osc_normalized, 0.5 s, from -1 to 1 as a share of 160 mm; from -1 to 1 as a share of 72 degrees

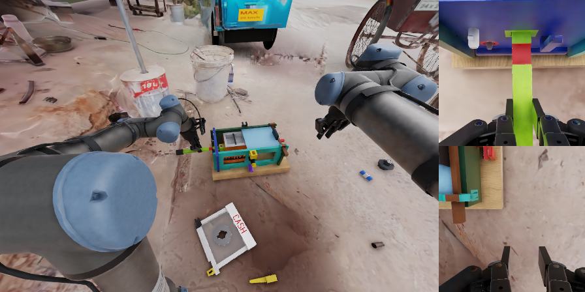R 571 -390 293, 1 0 -100, 18 -98 0, 32. L 620 158 125, 4 -28 -96, -99 -17 0, 21. Camera 94 4 750, 66 6 -75, 6 -100 -3

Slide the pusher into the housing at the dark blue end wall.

[0.000, 0.000, 0.000, 0.000, 0.000, 0.000, 0.27, 0.017, -0.087, -0.002, 0.000, 0.000, 0.000, 1.00]
